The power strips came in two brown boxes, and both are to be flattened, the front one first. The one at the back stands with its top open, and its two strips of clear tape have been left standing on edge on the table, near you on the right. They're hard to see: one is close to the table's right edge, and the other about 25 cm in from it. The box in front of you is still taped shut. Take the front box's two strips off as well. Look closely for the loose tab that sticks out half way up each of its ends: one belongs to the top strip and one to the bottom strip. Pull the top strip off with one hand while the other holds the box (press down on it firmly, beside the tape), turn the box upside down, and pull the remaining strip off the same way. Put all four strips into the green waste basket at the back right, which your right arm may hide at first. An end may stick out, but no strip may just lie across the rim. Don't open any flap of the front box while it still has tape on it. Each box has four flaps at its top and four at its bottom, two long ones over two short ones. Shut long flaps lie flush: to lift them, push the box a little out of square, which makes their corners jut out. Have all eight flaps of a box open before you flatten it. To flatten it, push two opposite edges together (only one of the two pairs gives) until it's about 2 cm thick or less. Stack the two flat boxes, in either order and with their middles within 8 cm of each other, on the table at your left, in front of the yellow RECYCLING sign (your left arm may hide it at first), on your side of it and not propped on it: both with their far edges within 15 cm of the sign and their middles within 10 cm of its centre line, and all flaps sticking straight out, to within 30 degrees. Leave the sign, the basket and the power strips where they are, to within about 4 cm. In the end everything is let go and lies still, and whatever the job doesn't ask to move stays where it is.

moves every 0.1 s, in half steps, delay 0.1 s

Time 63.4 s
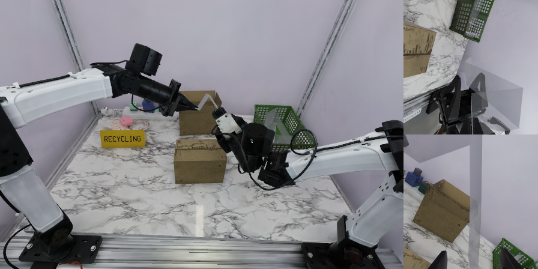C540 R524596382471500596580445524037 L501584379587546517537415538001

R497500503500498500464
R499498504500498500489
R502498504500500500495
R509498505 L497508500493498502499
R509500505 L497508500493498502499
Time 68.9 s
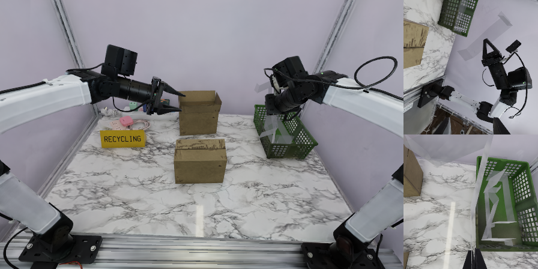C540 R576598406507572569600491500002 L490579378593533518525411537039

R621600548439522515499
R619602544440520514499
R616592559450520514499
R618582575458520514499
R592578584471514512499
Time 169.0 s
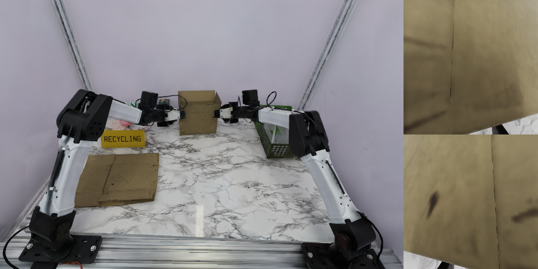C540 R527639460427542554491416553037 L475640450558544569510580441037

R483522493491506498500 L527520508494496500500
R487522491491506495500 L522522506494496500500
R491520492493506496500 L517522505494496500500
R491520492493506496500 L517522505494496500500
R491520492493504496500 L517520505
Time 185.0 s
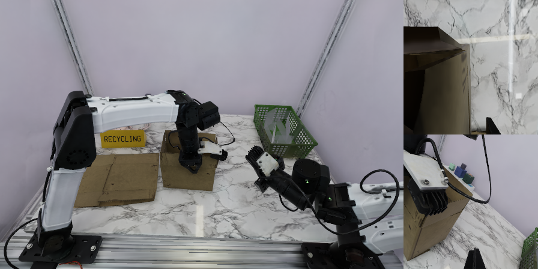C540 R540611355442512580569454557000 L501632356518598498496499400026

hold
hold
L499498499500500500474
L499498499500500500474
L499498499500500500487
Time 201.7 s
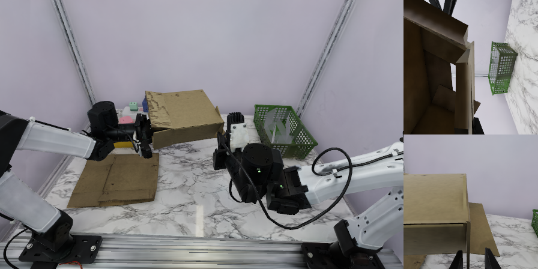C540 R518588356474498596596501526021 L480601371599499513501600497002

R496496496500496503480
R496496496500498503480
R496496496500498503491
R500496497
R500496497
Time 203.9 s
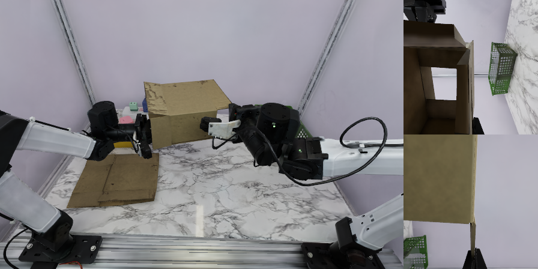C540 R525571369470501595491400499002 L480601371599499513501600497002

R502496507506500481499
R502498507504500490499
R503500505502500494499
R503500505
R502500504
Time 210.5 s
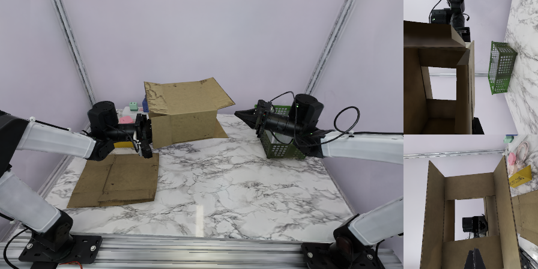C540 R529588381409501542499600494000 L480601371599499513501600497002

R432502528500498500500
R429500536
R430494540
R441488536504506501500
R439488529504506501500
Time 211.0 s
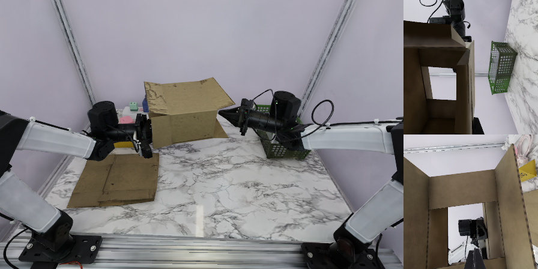C540 R514589385408503539500600493000 L480601371599499513501600497002

R442490523504506501500
R436494524501506501500
R430500521500506500500
R456504517499508499500
R481504515499508499500
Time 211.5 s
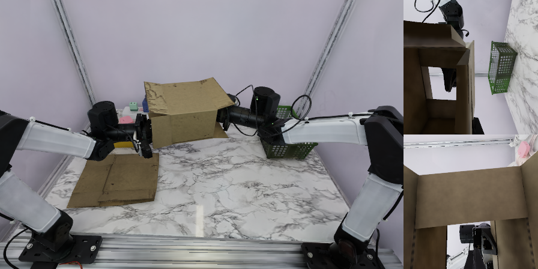C540 R500588387407501538499600496000 L480601371599499513501600497002

R498506533497508497500
R497504551499508499500
R497504561499506499500
R501510562497506497500
R516514551496504496500
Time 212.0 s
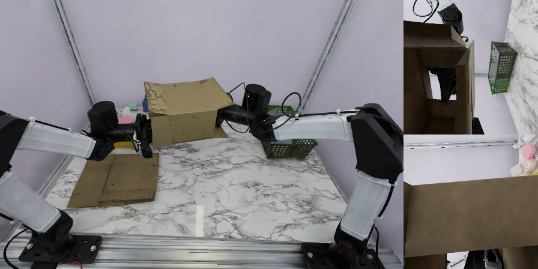C540 R497587393408500540498600496000 L480601371599499513501600497002

R522510541
R536510540
R547510547497504497500 L501500496
R547510558497504497500 L501500496
R545512564 L501500496
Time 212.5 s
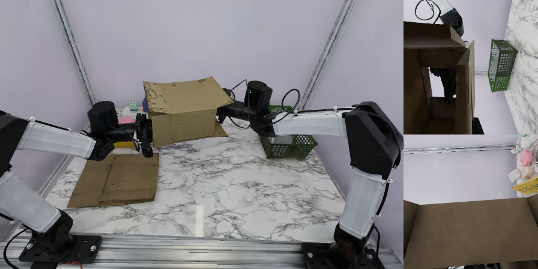C540 R502587399408500540499600496000 L480601372599500515501600496002

R530512566 L501500496
R517512566
R508512545
R507512525
R532512491
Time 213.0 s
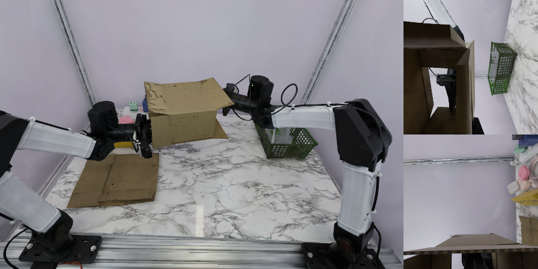C540 R505588410409500541498600496000 L480601371599500513501600496002

R556510470
R570510457
R584490444
R583462440509500505500
R576458439510498506500
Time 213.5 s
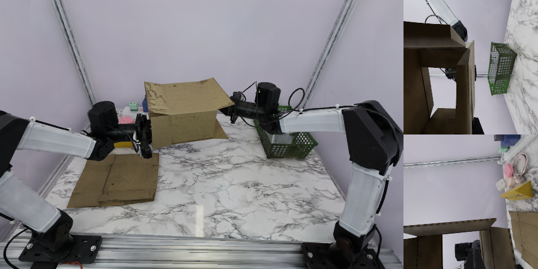C540 R515593404409506542502599490000 L480601371599500512501600496002

R554466454509498505500
R546478463507498504500
R542490468
R543498466
R539492468
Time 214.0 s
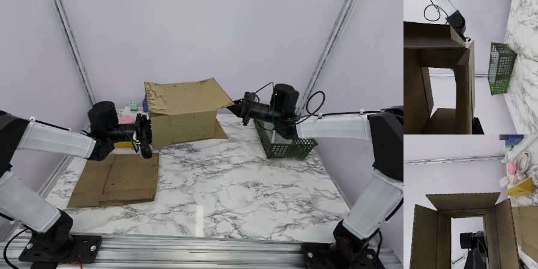C540 R523591398409504542501600492000 L480601371599500512501600496002

R535484472
R532486475
R530490476
R528492477
R528492477
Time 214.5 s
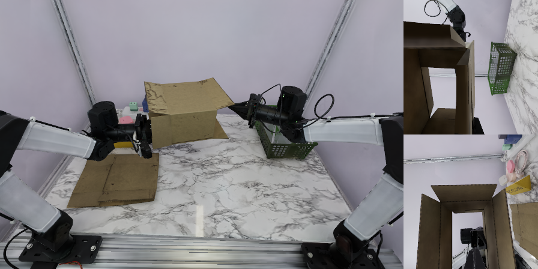C540 R527590395409503542500600493000 L480601371599500513501600496002

R526492480
R522492482
R518494486
R513496488
R513496488
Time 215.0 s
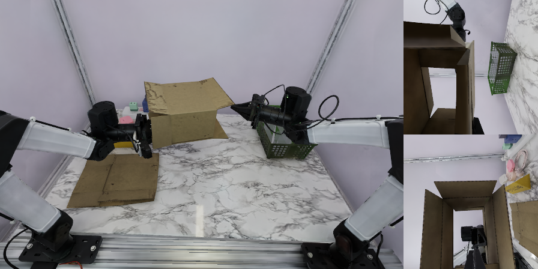C540 R528589393409502541500600494000 L480601371599500513501600496002

R513496488
R515496489
R512494492
R507494495
R503496497
hold
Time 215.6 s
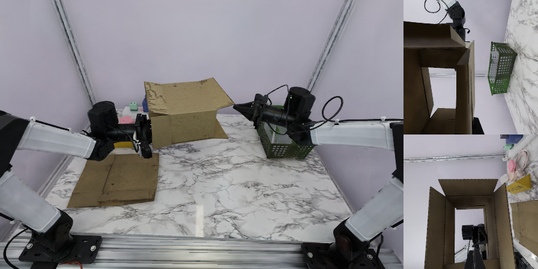C540 R530588392409501541499600495000 L480601371599500513501600496002

R500504500
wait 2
R504514496504500501500 L498500509450496493498
R509526492513502503500 L497500516401492485498
R513546488514502502500 L494500524358488476498
R512554489514502502500 L493500532338486472498
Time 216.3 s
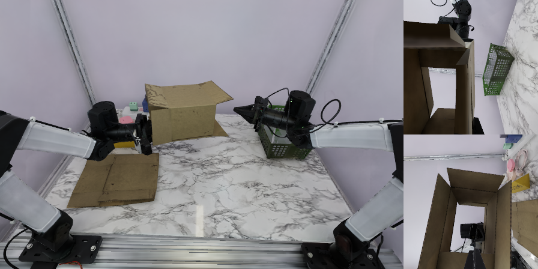C540 R531591391409500541499600497000 L480601372599499514504597476002

R512558492513502501500 L492500536328486465498
R510564495511502499500 L494500537323486461498
R510574495508502499500 L491500537319484457498
R510574495508502499500 L490496539319484454498
R513586498503504497500 L488494540320484450498
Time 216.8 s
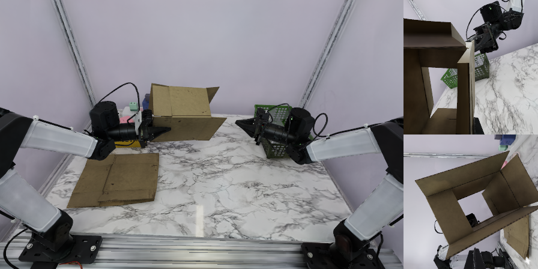C540 R534604387409498542499600502000 L479601378597499525524523406002

R514596499495506493500 L487494542318482446498
R501572501494506495500 L486500543318482443498
R487542502497504497500 L486498543318482440498
R476516503 L484498545322482436498
R472508502 L484496545322482433498
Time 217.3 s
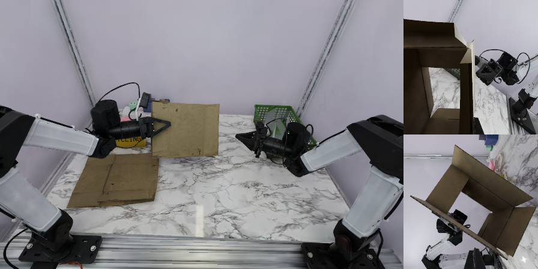C540 R536615386410502543502600500000 L478601383594501533526436428002

R466512499 L485496541348484440498
R463514499499502499500 L488494535373486447498
R473516506 L489494525416490463498
R482516511 L490494518449492476498
R491512516499506499500 L491492513474494487498
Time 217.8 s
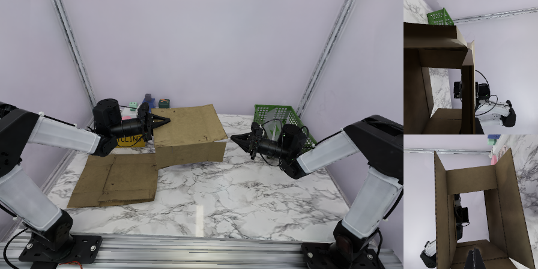C540 R531616383409501541502600501000 L477603388592503540504400499002

R494508516499506499500 L492490512488496492498
R492508515 L492490509494496495498
R492508515 L492490509
R491506513 L493492507
R494504510 L496492504
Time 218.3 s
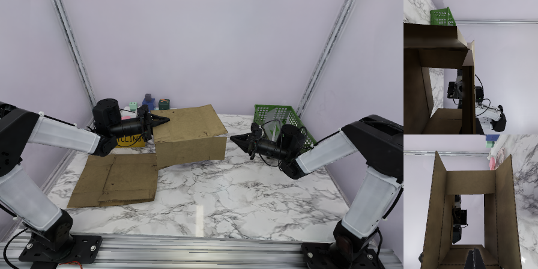C540 R530617384410502543503600500000 L476602389591503542501400505002

R496498507 L499494501
L500496500
L500496500
L500496500
hold
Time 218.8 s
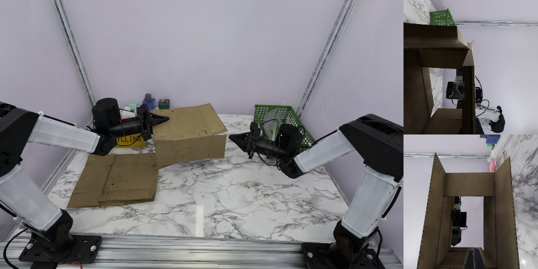C540 R530616385410502544502600501000 L476602389591502542500400505002

hold
hold
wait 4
R474502512496498502500
R446502525495498503500
R432502531493498505500
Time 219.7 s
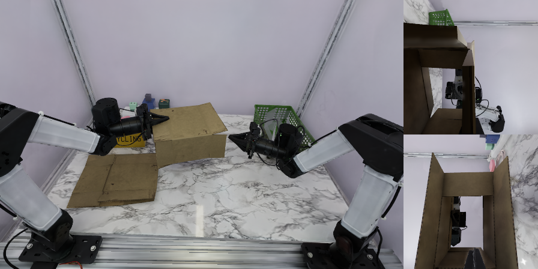C540 R527616386410501543502600501000 L476602389591502542500400505002

R427504534489500504500
R430504537489502504500
R440504538489504504500
R438504531489504504500
R439508521489504501500
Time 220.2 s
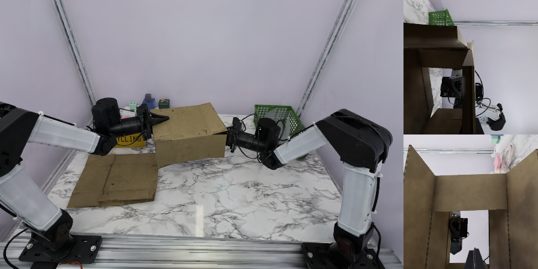C540 R511616392408500540500600500000 L476602389591502542500400505002

R433506518492504501500
R430504516492504501500
R454506513492506501500
R479508511492506501500
R496508529493506499500
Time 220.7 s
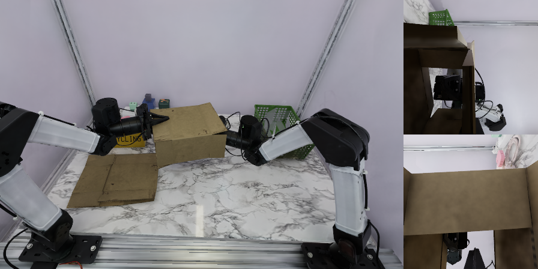C540 R499617394408501540501600498000 L476602389591502542500400505002

R499504547494506500500
R498502557496504502500
R502504555494504500500
R516508546494502500500
R524506537494502500500
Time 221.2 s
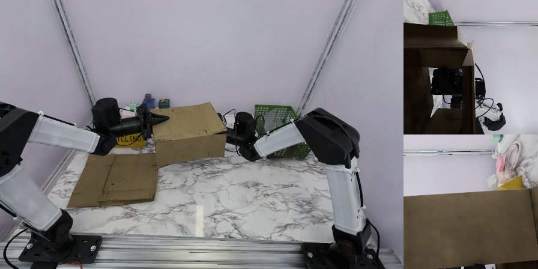C540 R497617401409501541500600498000 L476602390590502544500400504002

R536506535 L504500496
R546506538 L507500493
R547506547 L507500493
R543506554 L505500491
R531504559 L504500493
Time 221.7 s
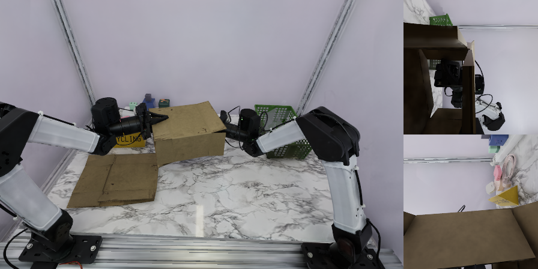C540 R504617409410502543500600498000 L475602391590502544500400504002

R518504558494496500500 L501502496
R508504539494496500500 L501502499
R507504519494496500500 L501500499
R532506485494496500500
R556504464494496500500
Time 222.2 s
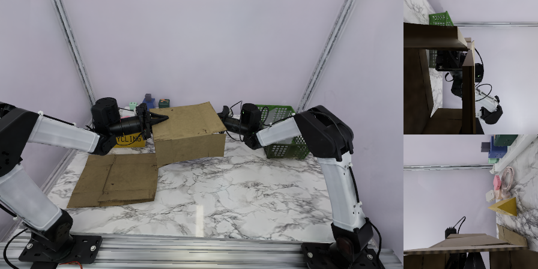C540 R505618416410502543501600497000 L476602390590502543500400504002

R568504450
R579480441
R577442443510498509500
R570428442515496513500
R551436454513496512500
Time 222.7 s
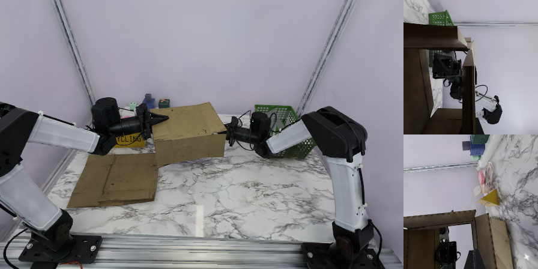C540 R518624407410508543504599490000 L476602390591502542500400504002

R543450461512496511500
R537462464509496508500
R542466462505496507500
R536462465506496508500
R531458468507496507500
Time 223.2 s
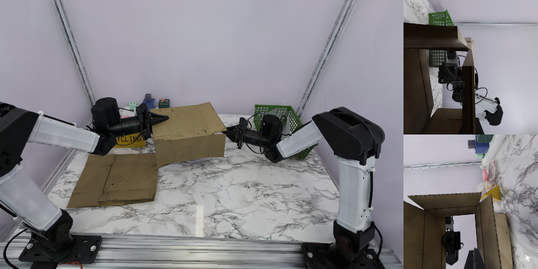C540 R524623402410506543503600492000 L476602390591502542500400504002

R529460473507496507500
R527466473505496507500
R527468473506498505500
R527470473506498505500
R524470476506498505500
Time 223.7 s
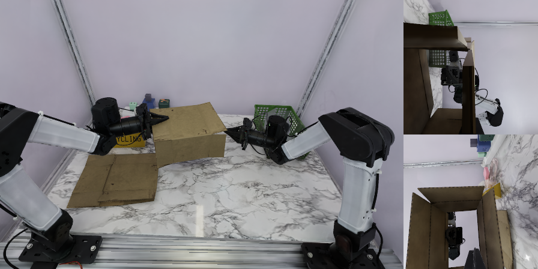C540 R527622400410506543503600492000 L476602390591502542500400504002

R520468480507498507500
R515468484507498507500
R512470484506496505500
R510472485505496507500
R512472487503498505500
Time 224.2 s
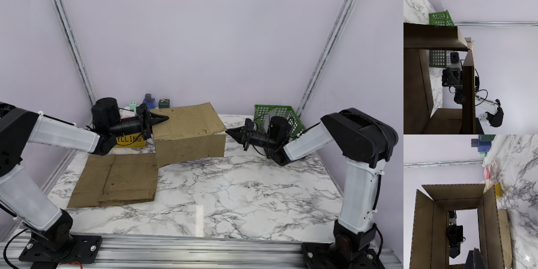C540 R528621399410505543502600493000 L476602390591502542500400504002

R511474488503498505500
R507480493
R503492497
R500504500
R500510500
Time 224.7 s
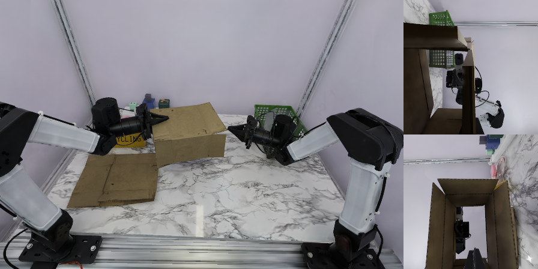C540 R530616398409501542499600496000 L476602390591502542500400504002

R500510500
R500510500
R499508501
R500508503
R500506503
R500506503
R499506501
R500506503
R506500476499514499514
R511492448500528497514
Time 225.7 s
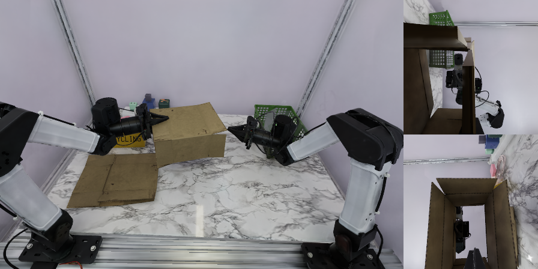C540 R530617397409502542499600495001 L476602390591502542500400504002

R515486438501532499513
R510456431510538501515
R513446440514544502515
R520462451510544501510
R522466448508548499515
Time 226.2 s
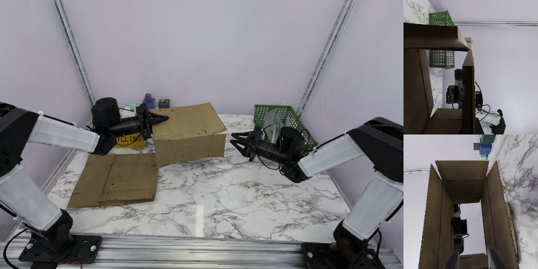C540 R531616380418504557500600493029 L476602390591502542500400504002

R527470449506552500514
R528480453504550498509
R524482449503552497513
R521486452501558496513
R521498465500550494508
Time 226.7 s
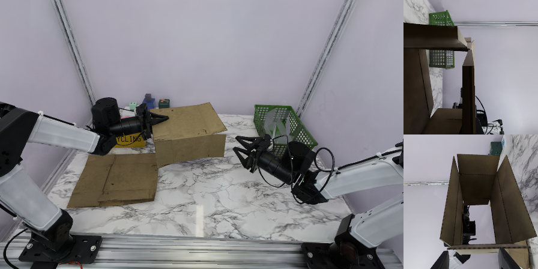C540 R531609367432500573497600498055 L476602390591502542500400504002

R502502470498548493508
R489506482499548492508
R461508487499544492512
R431500484500536494507
R429492496503534497500
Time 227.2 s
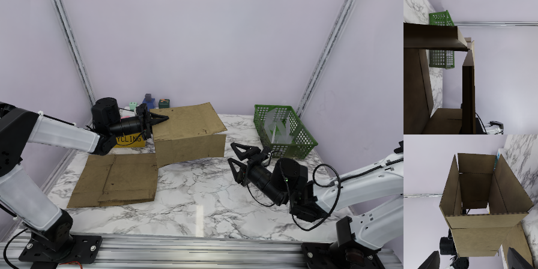C540 R523610359445502584500600497069 L476602390591502542500400504002

R453490501503528500500
R452492497503526500506
R444492494501524499506
R423490485503524500500
R438492485501518499500
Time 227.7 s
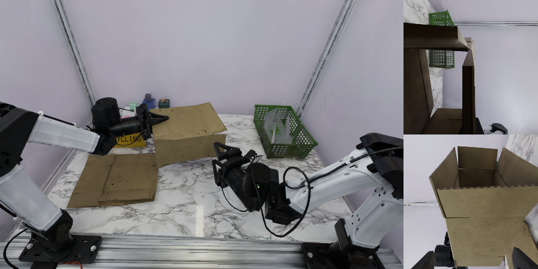C540 R509608357456501590498600499074 L476602390591502542500400504002

R444502494501518496500
R445506502499520492500
R448504513501516493500
R458508514499510492500
R478512534501508490500
